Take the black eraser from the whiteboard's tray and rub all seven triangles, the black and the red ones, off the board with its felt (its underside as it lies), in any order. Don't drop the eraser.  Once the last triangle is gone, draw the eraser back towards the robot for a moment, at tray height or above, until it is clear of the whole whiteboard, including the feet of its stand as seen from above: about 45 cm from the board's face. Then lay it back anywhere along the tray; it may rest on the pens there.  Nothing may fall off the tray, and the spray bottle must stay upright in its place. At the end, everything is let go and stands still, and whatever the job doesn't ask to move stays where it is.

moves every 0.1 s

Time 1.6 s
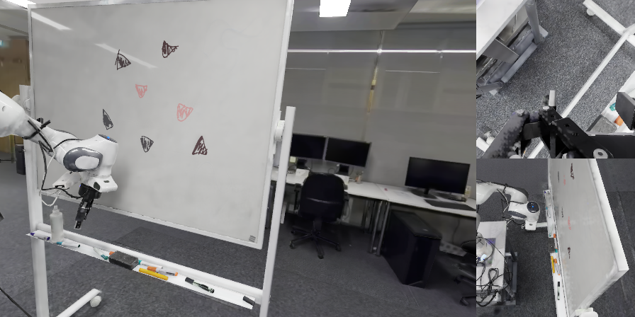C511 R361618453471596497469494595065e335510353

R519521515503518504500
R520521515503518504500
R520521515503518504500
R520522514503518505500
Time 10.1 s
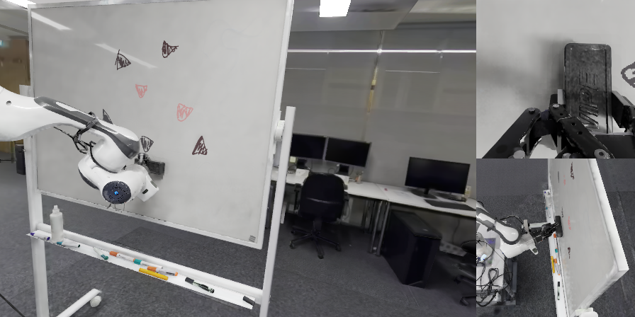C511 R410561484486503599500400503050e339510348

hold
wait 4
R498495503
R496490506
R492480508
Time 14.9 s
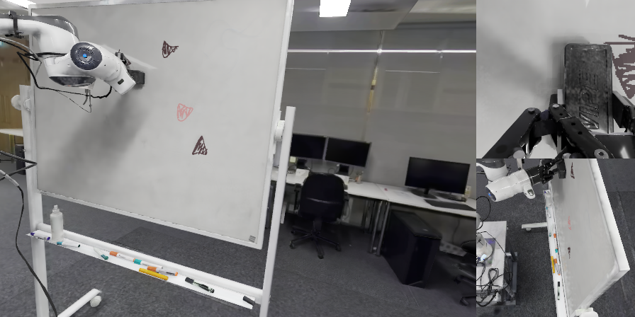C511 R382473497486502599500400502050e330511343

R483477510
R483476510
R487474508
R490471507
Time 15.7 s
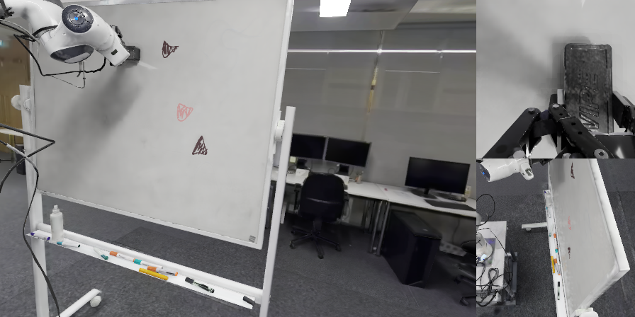C511 R378450499486502599500400502050e333510351

R527480496
R530483494
R529487494
R529491494
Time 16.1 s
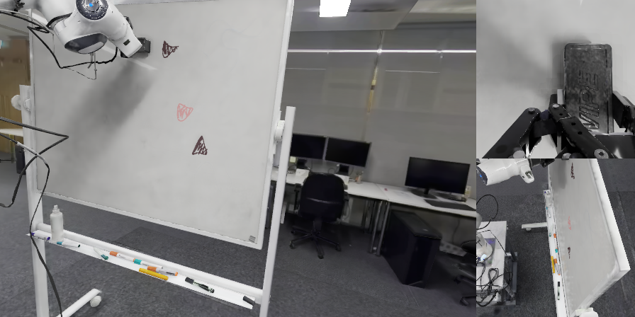C511 R389443496486502599500400502050e338510355

R531492493
R531494493
R531496493
R532499493
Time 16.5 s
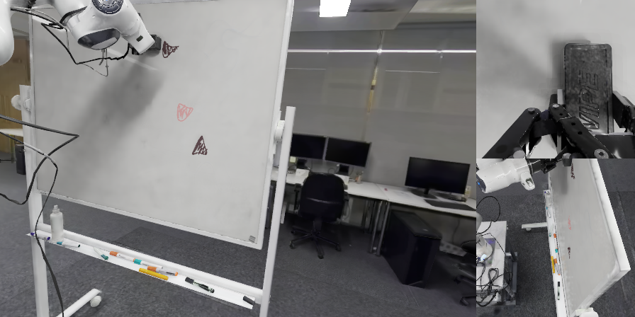C511 R401441492486502599500400502050e343510359

R532500493
R531504493
R532508492
R531510492
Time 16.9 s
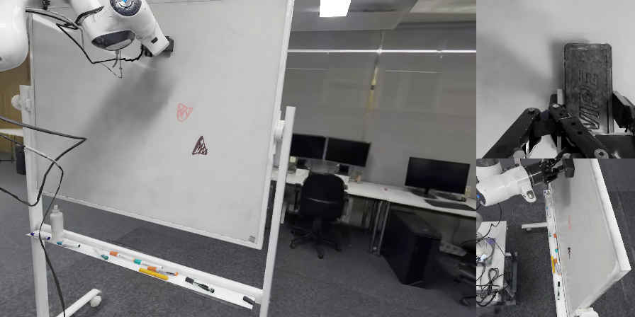C511 R416444488486502599500400502050e348510361

R528514493
R526518494
R526520494
R522525495
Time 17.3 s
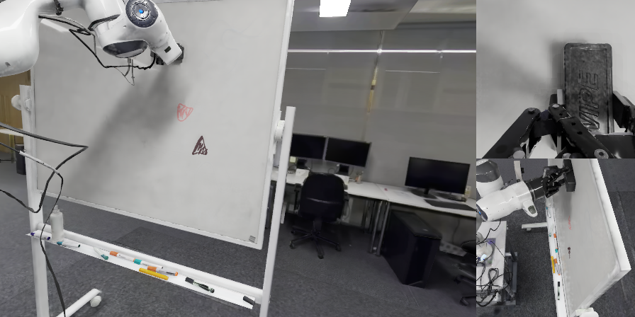C511 R424449485486502599500400502050e350510362

R519528496
R518530496
R516531496
R514532497
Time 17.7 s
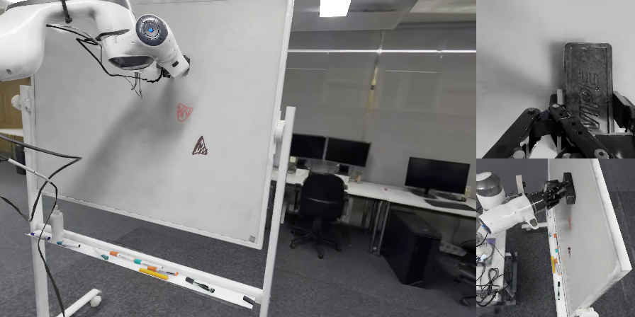C511 R431460483486502599500400502051e349510360

R513532497
R513533497
R512534497
R511533498
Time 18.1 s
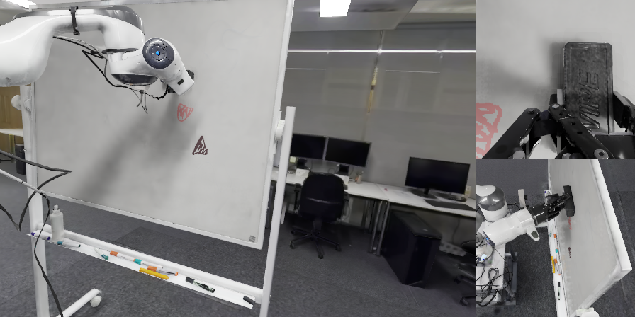C511 R436473481486502599500400502051e348510358

R510532498
R511533498
R511533497
R510533497
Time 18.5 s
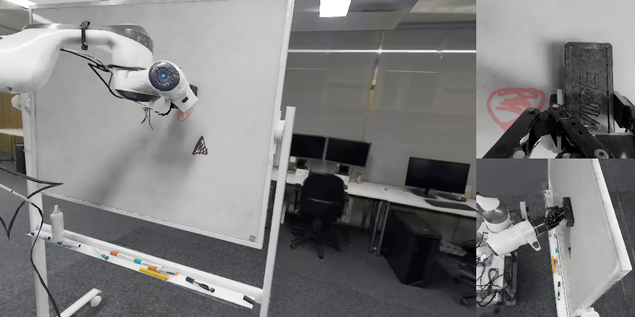C511 R440485480486502599500400502051e348510357

R510533498
R510532498
R510533498
R510533498
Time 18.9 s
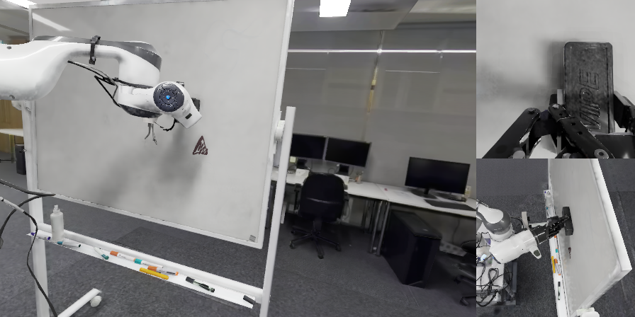C511 R444498479486502599500400502051e349510357

R510532498
R511532497
R511533497
R510532497
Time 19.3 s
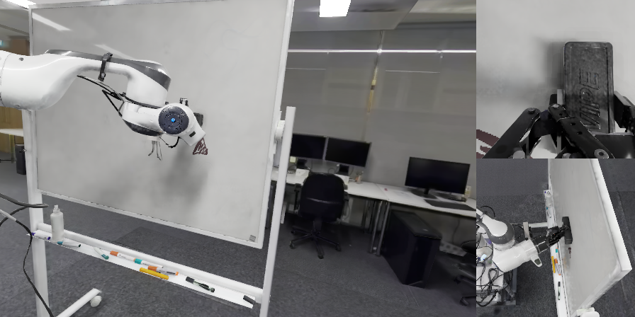C511 R448511477486502599500400502051e350510358

R510531498
R511531498
R511531497
R511532497
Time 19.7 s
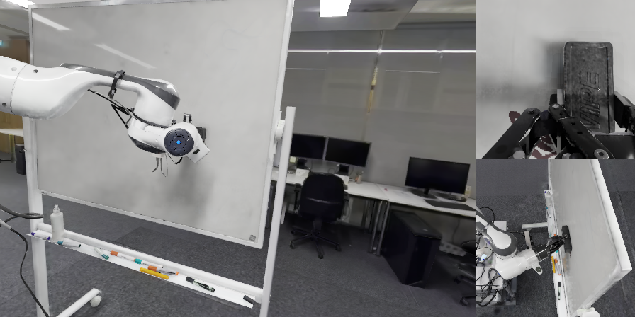C511 R452523476486502599500400502051e353511360

R510532497
R509531498
R510531498
R509528498
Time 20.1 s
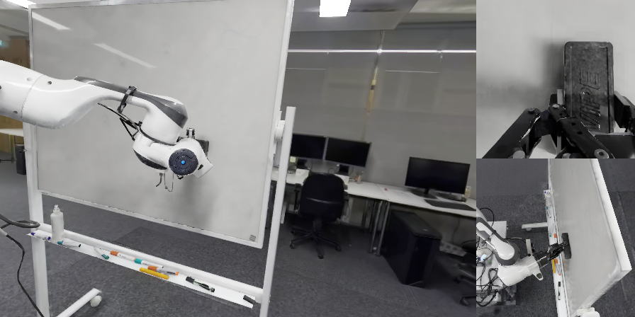C511 R456535474486502599500400502051e357511362

R509527498
R506519499
R502511494
R500508490
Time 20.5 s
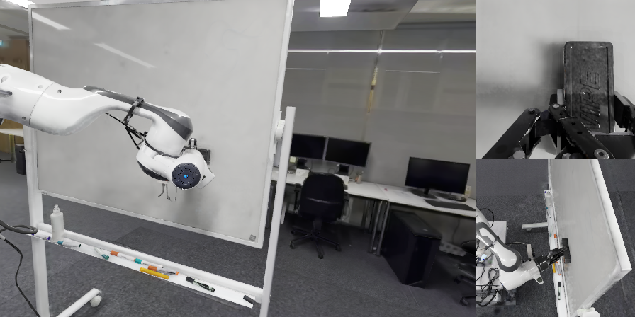C511 R458542473487502599500400502050e359512364

R498507488
R498505490
R498505493
R499505493
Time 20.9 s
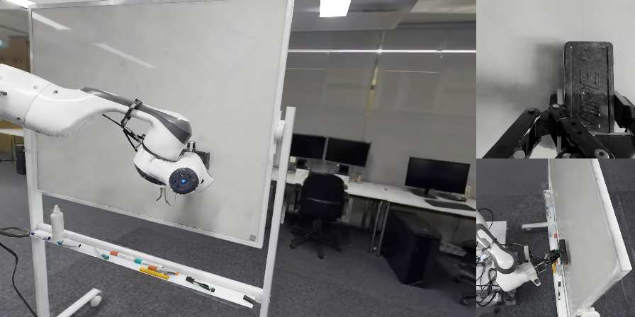C511 R457544469487502599500400502050e358512362

R498505492
R498504492
R498503494
R499502497
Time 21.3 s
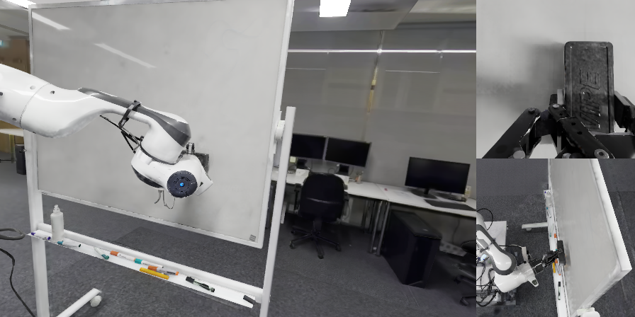C511 R457545467487502599500400502050e357512361

R499502499
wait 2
R496508486495499501490
R494514473492499502490
R493513467491500503490
